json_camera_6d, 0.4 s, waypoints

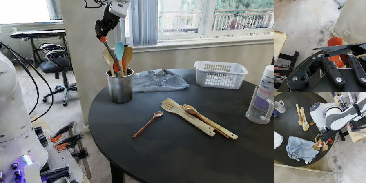R -166 -265 821, -49 50 71, 54 -46 70, 35. Camera 495, -2 -89 -46
{"arm": {"position": [-0.166, -0.265, 0.821], "rotation": [-0.682, -0.729, 0.047, 0.542, -0.461, 0.703], "gripper": 0.035}}

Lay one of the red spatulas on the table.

{"arm": {"position": [-0.063, -0.138, 0.786], "rotation": [-0.736, -0.499, 0.457, 0.659, -0.372, 0.654], "gripper": 0.000}}
